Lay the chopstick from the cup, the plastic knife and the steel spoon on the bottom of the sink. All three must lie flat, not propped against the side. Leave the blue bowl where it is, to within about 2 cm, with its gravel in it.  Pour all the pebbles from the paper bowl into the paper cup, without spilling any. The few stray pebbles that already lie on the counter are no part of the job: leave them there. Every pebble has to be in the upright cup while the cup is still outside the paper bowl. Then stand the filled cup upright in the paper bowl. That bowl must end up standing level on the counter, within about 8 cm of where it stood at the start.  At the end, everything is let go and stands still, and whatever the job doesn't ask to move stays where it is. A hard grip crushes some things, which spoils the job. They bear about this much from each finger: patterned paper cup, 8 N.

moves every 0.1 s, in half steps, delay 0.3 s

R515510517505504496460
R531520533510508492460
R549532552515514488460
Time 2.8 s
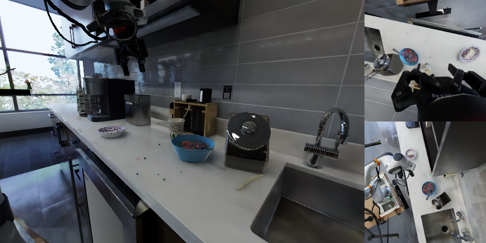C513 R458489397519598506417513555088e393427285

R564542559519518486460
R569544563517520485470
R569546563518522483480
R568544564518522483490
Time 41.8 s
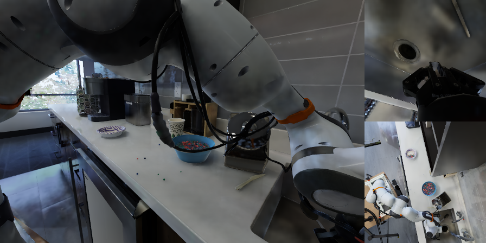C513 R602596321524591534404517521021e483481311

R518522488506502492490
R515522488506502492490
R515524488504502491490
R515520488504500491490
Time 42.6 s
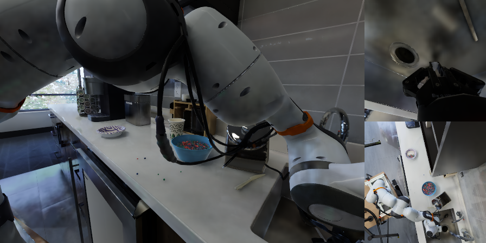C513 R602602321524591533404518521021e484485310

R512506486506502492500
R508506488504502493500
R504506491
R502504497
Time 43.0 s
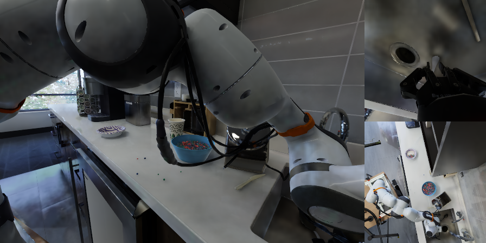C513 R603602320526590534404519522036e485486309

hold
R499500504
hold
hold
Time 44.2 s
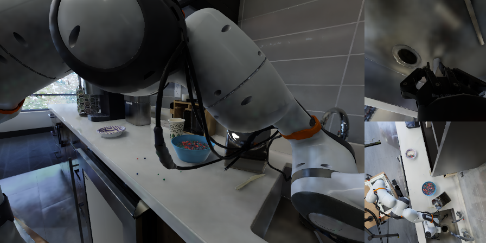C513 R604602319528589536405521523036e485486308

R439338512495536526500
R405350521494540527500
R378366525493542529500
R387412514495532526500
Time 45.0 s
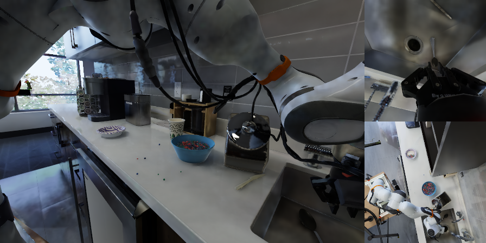C513 R599566326528593524413514546028e472461319

R396466512496524517500
R392468515496526514500
R384468519494528516500
R403474512495522511500
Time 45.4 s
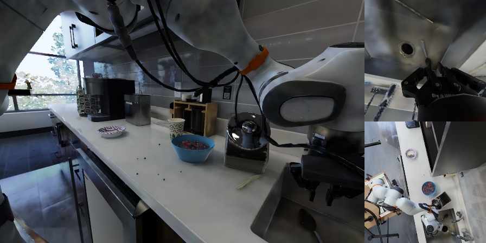C513 R587562330524595521417508555028e464452322

R399476515497524512500
R395480514496526514500
R385480517496530514500
R405482514495524511500
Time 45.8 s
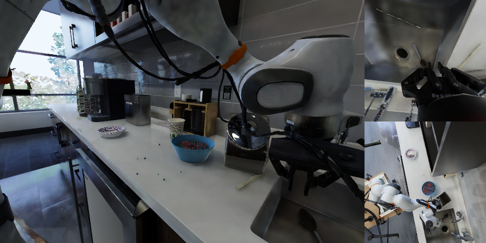C513 R577559334521596517423505563028e457445324

R404484515496522509500
R406486512496522509500
R406490507496522509500
R413490507496522509500
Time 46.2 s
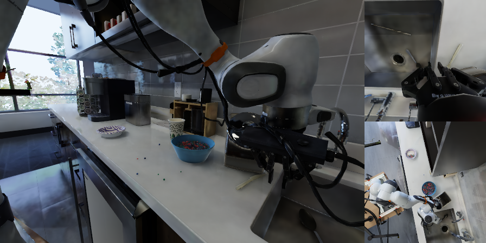C513 R566558339517598513430503571028e450440325

R423488504497518508500
R434488502497516508500
R442488497498514506500
R447490496498512506500
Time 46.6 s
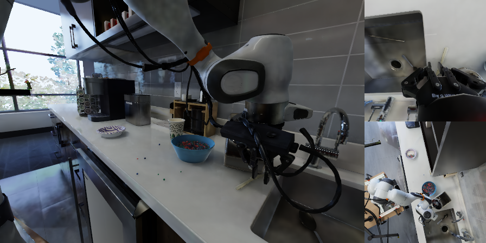C513 R557558342515598510436501577028e445437325

R453490495498512506500
R455490496497510505500
R456490495497510505500
R455492496497510505500
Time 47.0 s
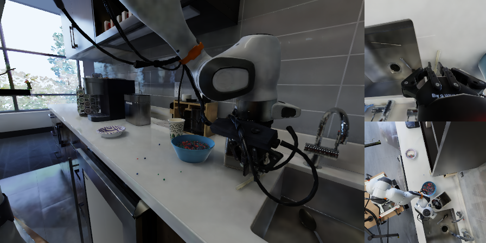C513 R552558344513599509439500579028e442435324

R461492493499508504500
R467492492499508504500
R472490488499506502500
R474490488499506502500
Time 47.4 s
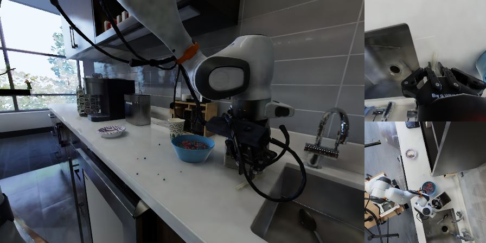C513 R550558345512599508441500581028e441434324

R474490488
R476492489
R478492493
R484494494
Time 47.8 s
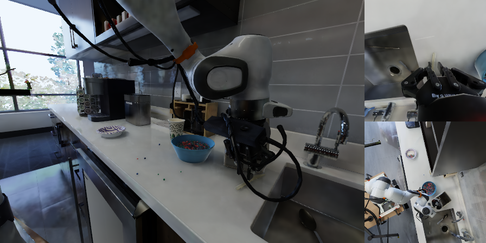C513 R549557344512599508442500582028e440434323

R492496497
hold
hold
R503502499
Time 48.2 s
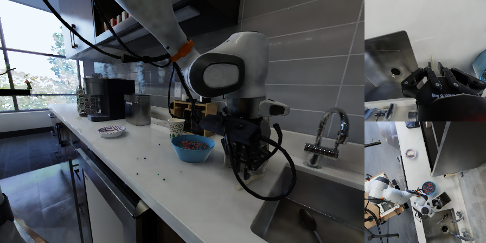C513 R546556343512599508443500583028e438433322

R504502501
R504502501
R504502501
R504502501
R504502501
R504502501
R504502501
R505522503
R507540504
R507552507
R508558510
R508548510
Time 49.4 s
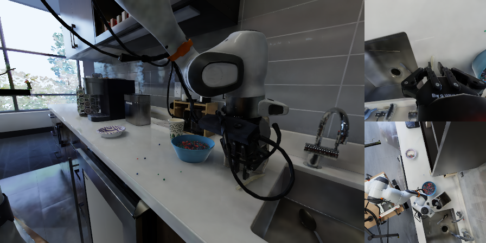C513 R546557343512599507444501583028e438433322

R509538508
R511526505
R509518504504496501500
R511514502504496501500
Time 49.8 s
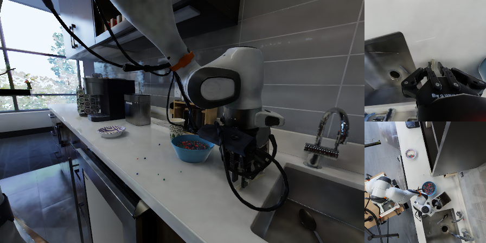C513 R546565344512599505445502583028e441435325

R509514504504496501500
R508516503504496501500
R508518503504496501500
R508518503504496501472
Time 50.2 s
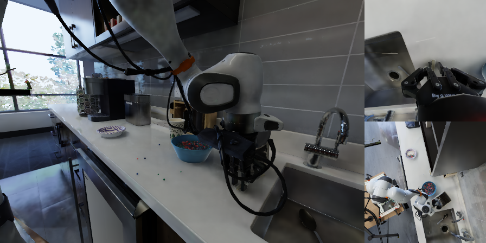C513 R546566344512599505445502583028e442436326

R508518503504496501472
R506518502503496499474
R504512501503496499484e511506502
R504512501503496499490
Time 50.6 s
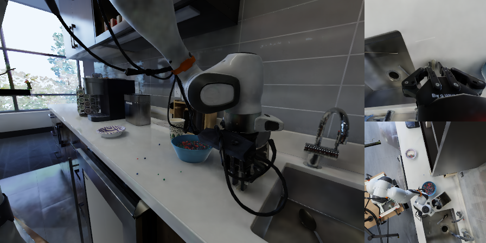C513 R546566344512599506444501583016e442436326

R504512501503496502490
R504512501503496502490
R504512501
R504512501
R504512501
R503512499
R488502492
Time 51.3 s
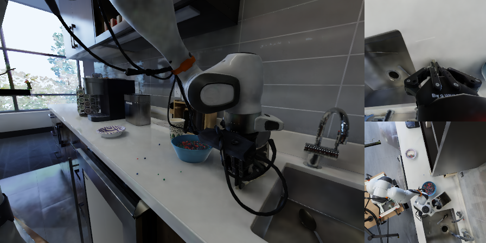C513 R546566344512599506444501583011e443436326

R475494483
R452476468
R428458452
R419450451
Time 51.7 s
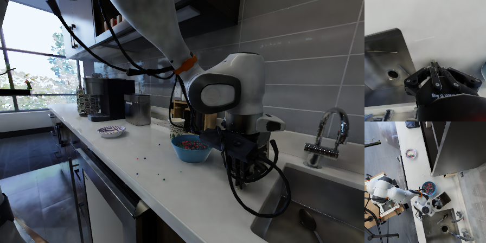C513 R547566344512599508443501582011e443436325

R422444462
R437452482
R452464497
R462476503
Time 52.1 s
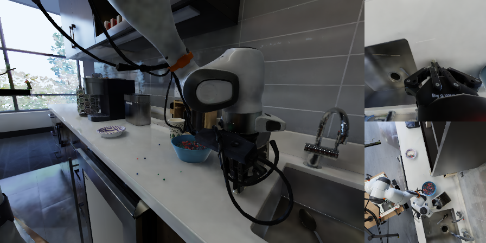C513 R541563337511599506442501582011e439433321

R471484505
R476486503
R481486504
R487488501
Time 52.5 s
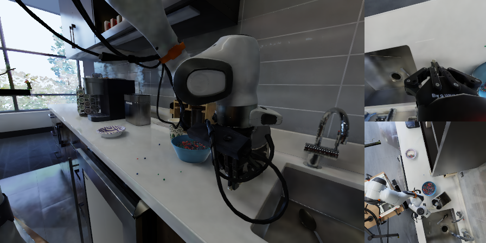C513 R538560336511599507442500581011e434430317

R491490499
R497494498
hold
hold
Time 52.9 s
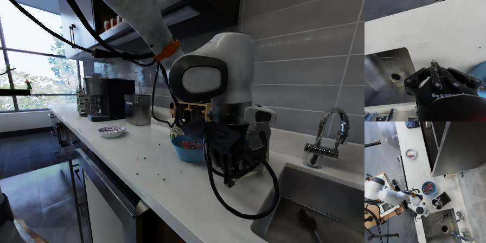C513 R535559337511599508443500582011e432429316

R503504499
R504504501
R504504501
R504504501
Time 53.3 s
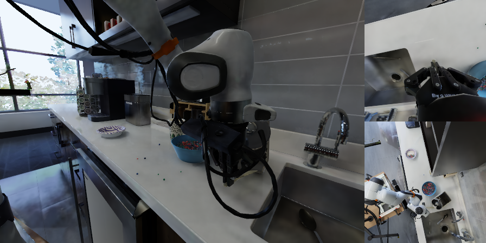C513 R535558337511599508443500582011e432429315

R504504501
R504504501
R504504501
R524496485498492499490
R546488470498486499490
R569486454498478499490
R585488444500474500490
R593492439503472499490
R575498456502478501490
R576510464502476501490
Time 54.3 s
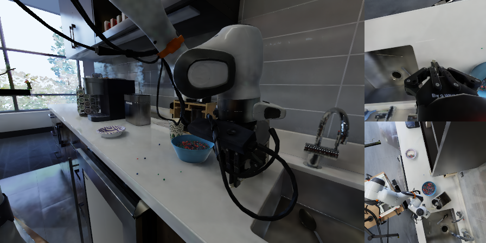C513 R541556332511599508437501578011e435430316

R582518470502474501490
R592526470503470499490
R580524474503476499490
R579536478503476499490
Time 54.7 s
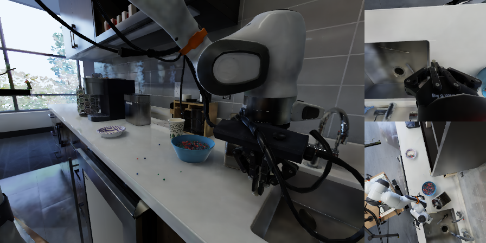C513 R551556325509599509429501570011e442434318

R582546485503474499490
R590554488503472499490
R577548489503476499490
R576558490504476501490
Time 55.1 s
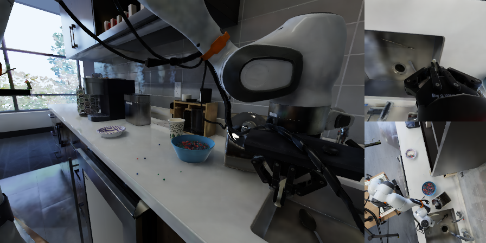C513 R560559321508599509422501563011e450439320

R575564495506474499490
R579572497506472499490
R567560497506478499490
R566568498506476499490
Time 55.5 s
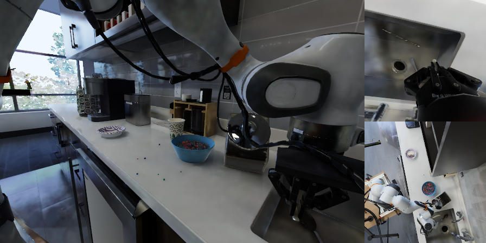C513 R570567319506599509415501552011e460448322

R565572500506474499490
R569580500508472498490
R559568498508478498490
R553574497508478498490
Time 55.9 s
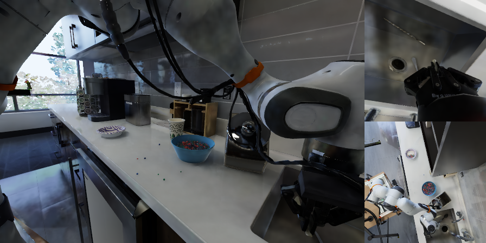C513 R577576319505599509409501542011e469457322

R547578498507476497490
R542578502507476497490
R537566503507480497490
R531558501507486497490
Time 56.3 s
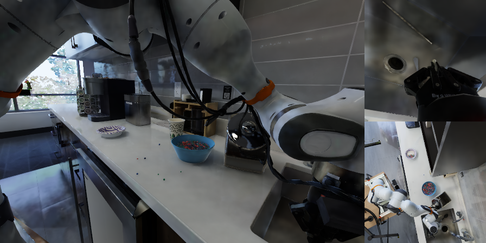C513 R583587318503599510405500531010e475467321

R526548500507490497490
R522542500508492498490
R519536501509494497490
R517530499508496496490
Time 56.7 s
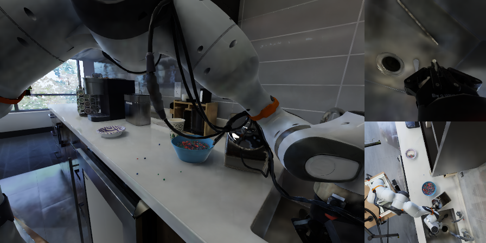C513 R585595318502599510403499524010e479474320

R516524498508496496490
R517522499508496496490
R517522499508498496490
R517524499508498496490
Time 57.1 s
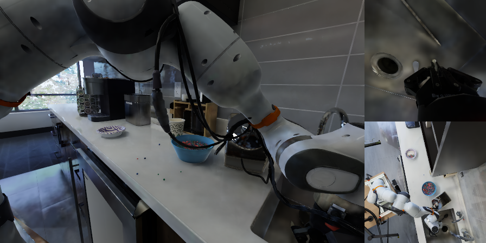C513 R585601318501599510402498522010e481478320

R516522498508498496490
R516518498509498494518
R517512499509500494518
R517508499507500493518
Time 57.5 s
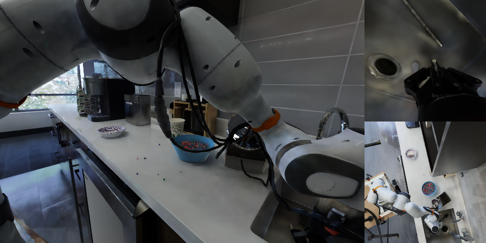C513 R586603318500599510402498521010e481480320

R517506499507500493509
R517506499507498493500
R513506499506498494500
R509506497
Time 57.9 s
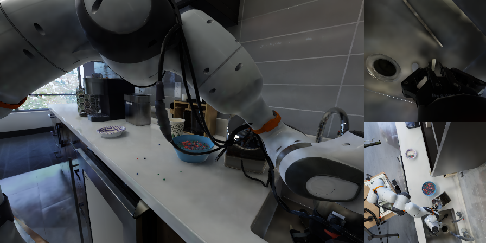C513 R586604318501599511402498522029e482481319

R506504499
hold
hold
hold
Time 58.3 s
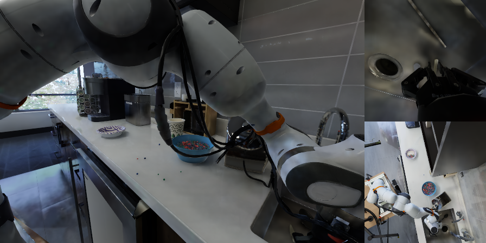C513 R588604318503599514402500521029e482481318

hold
hold
hold
hold
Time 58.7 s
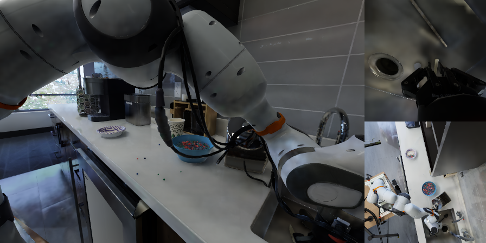C513 R588604318503599514402500521029e482481318

R498474499
R498446499
R496400499501508503506
R488360499500514507506
R466334504502520511500
R447324511503524514500
R442372507501520513500
R415386513500520514500
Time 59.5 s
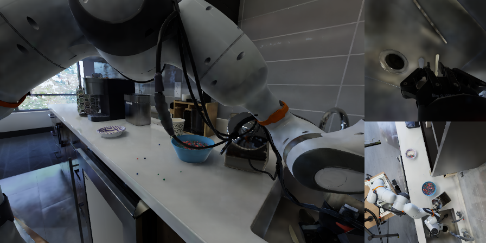C513 R591591319505599515403501524035e480475318

R395394517499522516500
R367398527499526516500
R383420521498520513500
R367420527498520513500
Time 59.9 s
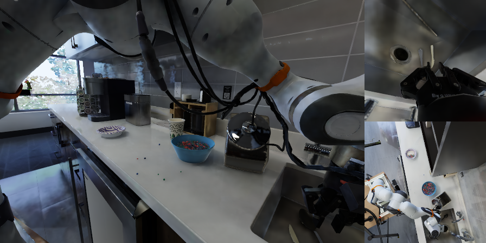C513 R587572322504598518405498532035e473463319

R366436524498520513500
R364448525498522513500
R365454526499520512500
R389464515499516509500
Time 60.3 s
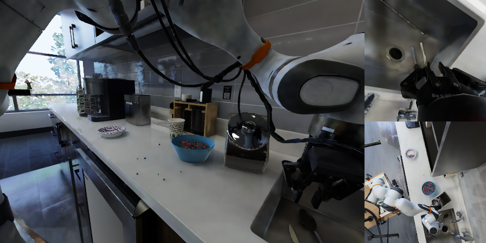C513 R575561328502598518408494540035e464451320

R392470515498516506500
R389476515498518506500
R381478520498520506500
R398480516498516506500
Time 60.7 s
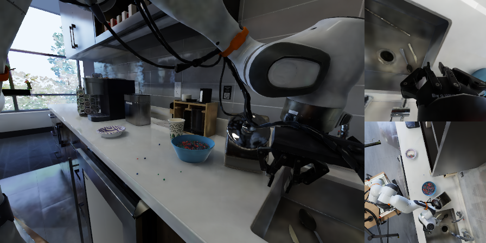C513 R562556333499598520412490546035e454442320

R397480518499516504500
R393482520499516504500
R385484522498518506500
R398484516499516504500
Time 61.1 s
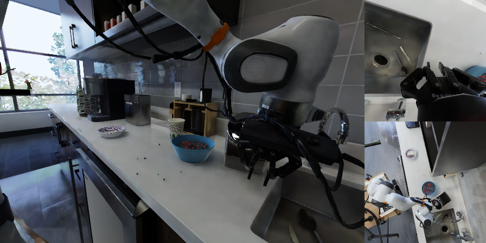C513 R552555337498598521415487551035e447437319

R397484518499516504500
R393484520499516504500
R384486524499518504500
R401486519499514504500
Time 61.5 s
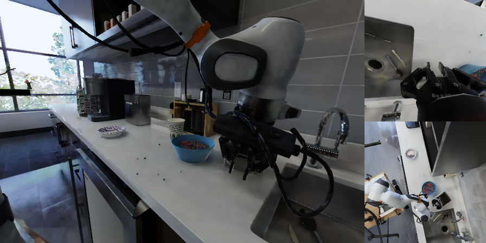C513 R540554342497598522419485556035e438432316

R398486524499514504500
R397486525499516504500
R389488530501516503500
R405488524501514503500
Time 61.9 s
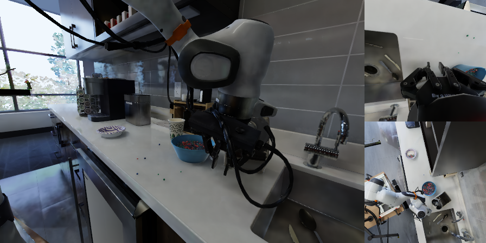C513 R528554346496597522423483561035e431428313

R401486526501514503500
R399486526501516503500
R391486531501516503500
R407488525501514503500
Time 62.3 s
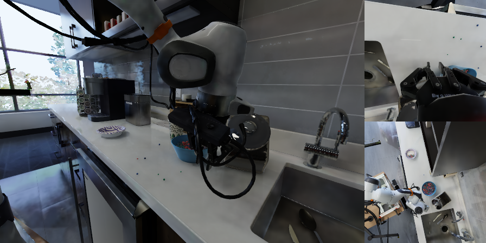C513 R517553351496597523427481566035e424426309

R406488526501514503500
R402488529501516503500
R394490533499516504500
R410490527501514503500
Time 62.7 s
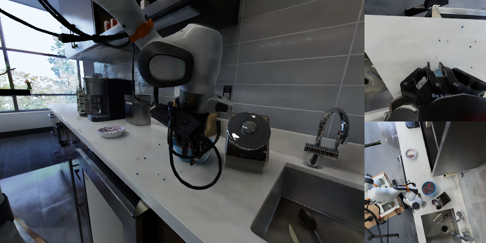C513 R506552357495597525431479570035e417424305

R410490527501514503500
R408490530501516503500
R399490536501516503500
R414492529501514503500
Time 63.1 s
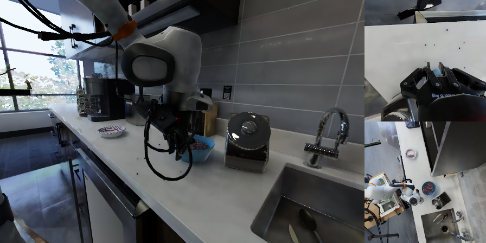C513 R497552362495597526436477573035e412424302

R412492531502514504500
R410492534502518504500
R401492540504518505500e438506466
R417492531503516502500
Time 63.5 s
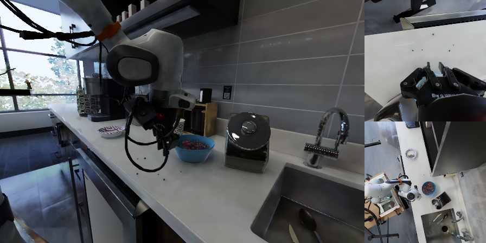C513 R485551369495596526440476577035e406424299

R417492531503516502500
R417492531502518504500
R408492537504520505500
R422494530502516504500
